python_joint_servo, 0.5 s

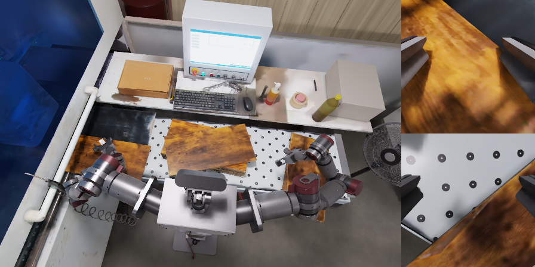R joints 136 -26 -87 -123 84 129 12, 325 -468 203, 33 1 -94, 61 -76 21, 82. L joints 97 57 -58 -92 26 84 -109, 376 734 34, 47 67 -57, 77 -63 -10, 64. Camera -184 -4 1379, 46 3 -89, 10 -99 2
right.servo_j([2.377, -0.459, -1.517, -2.138, 1.462, 2.250, 0.207])
right.gripper.move(0.082)
left.servo_j([1.699, 0.993, -1.006, -1.613, 0.460, 1.470, -1.894])
left.gripper.move(0.064)

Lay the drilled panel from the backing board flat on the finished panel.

left.servo_j([1.696, 0.986, -1.003, -1.610, 0.454, 1.468, -1.897])
left.gripper.move(0.065)
